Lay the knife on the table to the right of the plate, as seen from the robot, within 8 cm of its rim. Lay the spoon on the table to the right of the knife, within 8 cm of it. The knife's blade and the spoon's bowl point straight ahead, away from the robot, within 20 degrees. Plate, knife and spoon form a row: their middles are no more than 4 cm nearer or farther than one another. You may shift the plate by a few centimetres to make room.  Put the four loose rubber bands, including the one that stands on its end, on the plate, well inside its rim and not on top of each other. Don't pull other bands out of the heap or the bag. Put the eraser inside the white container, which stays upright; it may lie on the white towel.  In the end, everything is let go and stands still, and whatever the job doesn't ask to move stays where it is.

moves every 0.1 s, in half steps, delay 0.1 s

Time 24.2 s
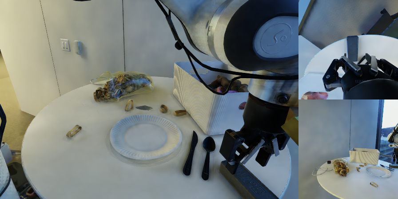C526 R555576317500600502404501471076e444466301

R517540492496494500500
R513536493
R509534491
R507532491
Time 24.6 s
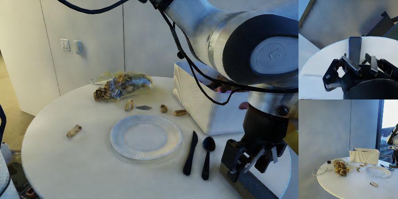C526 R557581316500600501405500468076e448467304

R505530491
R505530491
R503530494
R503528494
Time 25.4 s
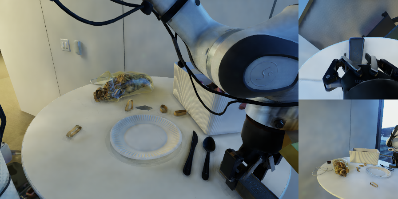C526 R557586316500600501405500468076e450468307

R504508496
R502506498
R502504502
hold
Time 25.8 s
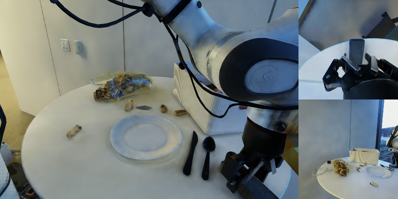C526 R557587315500600501405500467076e451469308

hold
hold
hold
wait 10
R498500498500500500460
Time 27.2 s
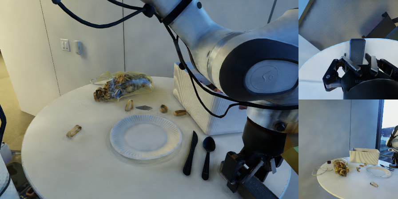C526 R558587315500600501406500467076e451469308

R498498498500500500460
R498498498500500500460
R498498498500500500460
R498498498500500500460
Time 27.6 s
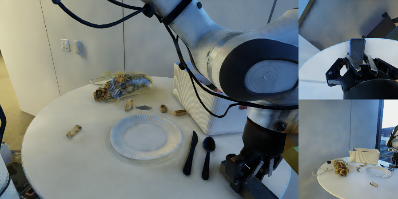C526 R558587315500600501406500467052e451469308

R498498498500500500460
R498492498500500500460
R498484498500500500460
R498464500500502500490
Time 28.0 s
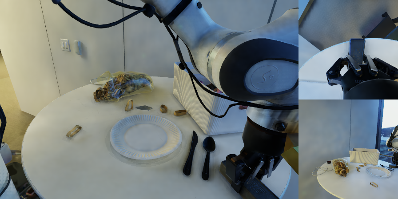C526 R558587315500600501405500467049e451469308

R496446500500504502490
R494420499500514502490
R490402497500524502490
R487372495502536502490
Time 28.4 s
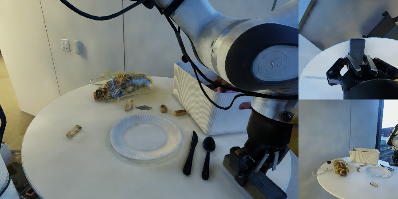C526 R559581316501600502405501470049e449468306

R486350495504544504490
R484344501504546504490
R484346505504546504490
R486370517502542502490
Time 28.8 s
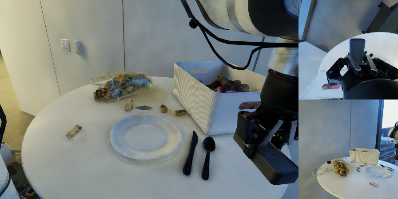C526 R559561316501600506401502490049e443466299

R487390529498540504490
R488414547496536504490
R490430561496536504490
R493450577496536504490
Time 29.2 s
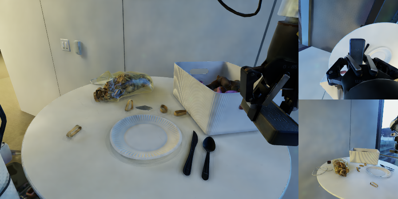C526 R558543321502600509400501509049e439465296

R492464587496536504490
R492476583498532504490
R494488587498532504490
R496496591501534506490
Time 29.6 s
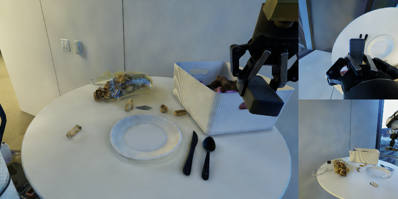C526 R557537334504599510403502524049e439465298

R499502597501534506490
R501504580498528504490
R506504584498530504490
R506504588500532502490
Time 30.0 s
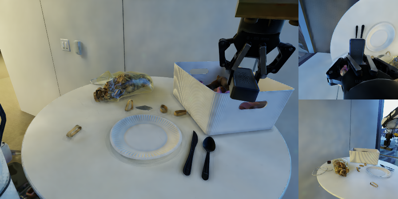C526 R556537346504599511407499537049e441466301

R507502598500534502490
R510504583500530500490
R512504587500530500490
R513504591502532500490
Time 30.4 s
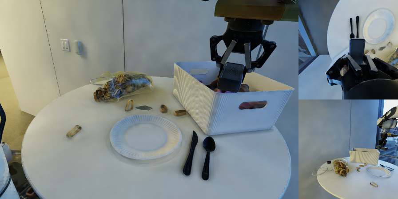C526 R555537358504599511413498549049e442466305

R513504599502534500490
R512504585502530500490
R512506589500530500490
R513506593502532500490
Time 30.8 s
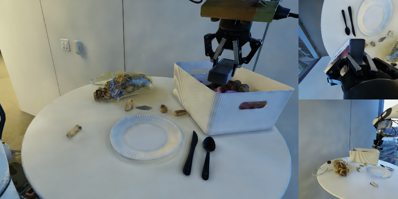C526 R555537369505599513420496559049e444467309

R513504601502534498490
R512504587500528498490
R512504589500530498490
R513504595502532500490
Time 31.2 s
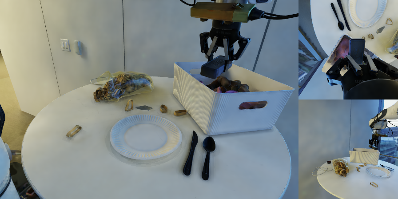C526 R555537383507599513429495571049e447469315

R512504603502534500490
R512506589502530500490
R513508591500530498490
R513510595502532498490
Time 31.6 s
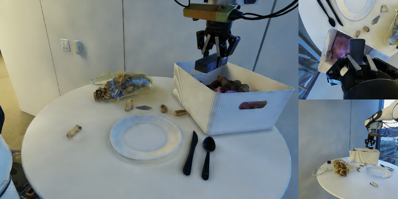C526 R555536395508599514440494580049e449471321

R512510603502534498490
R510510589502528500490
R513520591502530500490
R515526593502532500490
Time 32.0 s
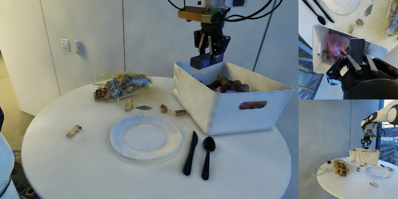C526 R555537407510598514451492587049e451474328

R517542593502534498490
R519552593502534498490
R517546571500526498490
R517550555500524498490
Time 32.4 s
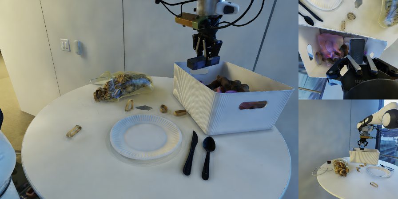C526 R556542419512598514464491593049e454478334

R516546541502522498490
R513544535502520498490
R511540531502518500490
R506530526502514500490
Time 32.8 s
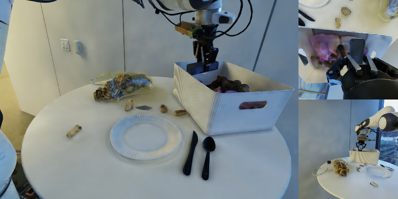C526 R558549423513598514472490596049e456481339

R506526522500512500490
R504524520500510498490
R504522520500510498490
R504524520500508498490
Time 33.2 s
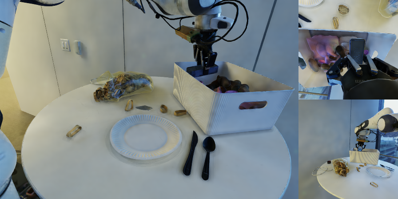C526 R559552425513598513476490597049e457482340

R504526518500508498490
R503526516500508498490
R501522514502506498490
R499516514
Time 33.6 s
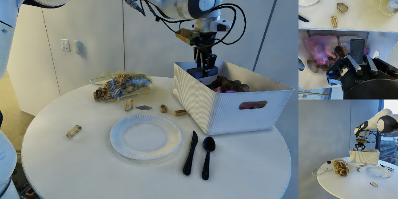C526 R559555425514598513477490597049e457483341

R497512510
R495510509
R495510509
R495510509
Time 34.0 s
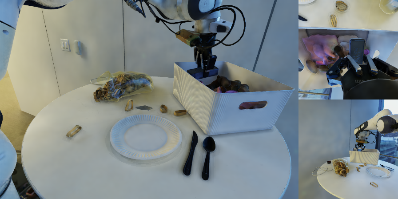C526 R560555426515598514478490597049e457483341

R495510507
R496510504
R498506500
hold
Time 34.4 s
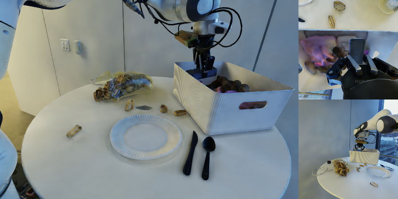C526 R559556427515598514479489597049e457484342

hold
hold
hold
hold
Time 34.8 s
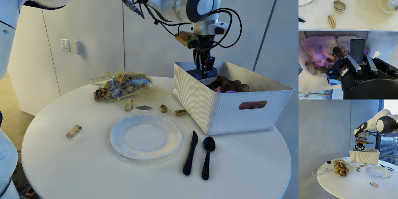C526 R559557427515598514480490597049e457484342

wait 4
R500504500
R500510500
R500516500
R500522500
R500524500
R500524502
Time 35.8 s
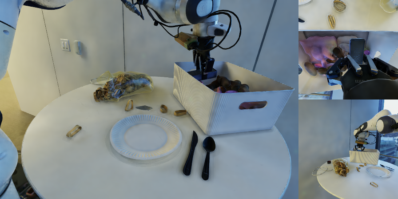C526 R559558427515598513480490597049e457484342

R500524502
R500524504
R500526504
R500526504
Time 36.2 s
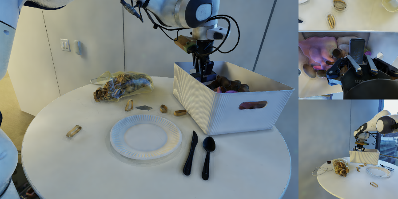C526 R559561426515598513480490597049e457484342

R500526504
R500526504
R500524504
R500520504
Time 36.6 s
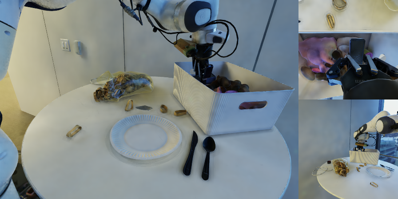C526 R559564426515598513480490598049e457484343

R500520504
R501522506
R501524506
R501526506
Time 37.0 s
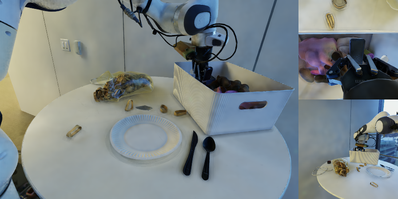C526 R559566426515598513481490598049e457484343

R501520506
R501520506
R499520506
R499520506
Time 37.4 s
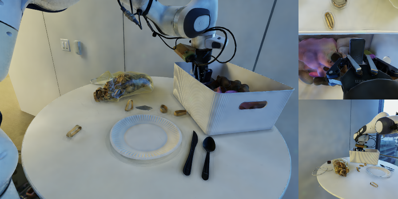C526 R559568426515598513481490598049e457485343

R500500500500500500490
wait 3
R500500500500500500516
R500500500500500500516
R500500500500500500516
R500500500500500500510
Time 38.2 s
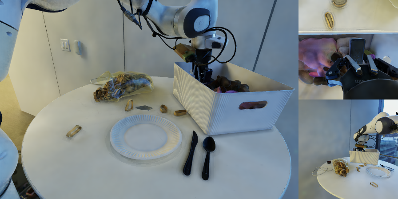C526 R559568426516598513481490598055e457485343

R491452493
R485404487
R478378482498496500500
R470370475496492502500
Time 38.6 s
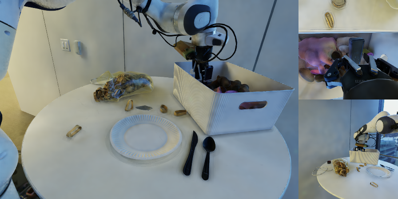C526 R559563426516598515481489597065e456483342

R461392473492490503500
R457418472490488503500
R441440471488484503500
R427452469488480503500
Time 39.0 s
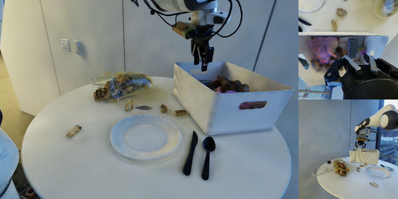C526 R555547424515598515478488597065e453478336

R410464464488478505483
R398474457488476505483
R391480452490474505486
R407488454490478505495
